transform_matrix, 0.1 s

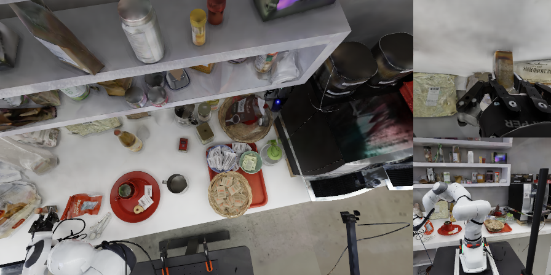R 494 635 56, 79 26 -55, -31 95 0, 38. Camera 456 -149 1209, 25 -4 -97, -15 -99 1
matrix: -0.526 -0.311 0.792 0.494 -0.173 0.950 0.259 0.635 -0.833 -0.001 -0.554 0.056; gripper: 0.038

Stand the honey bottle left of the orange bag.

matrix: -0.510 -0.352 0.785 0.487 -0.196 0.936 0.293 0.644 -0.837 -0.005 -0.547 0.055; gripper: 0.000
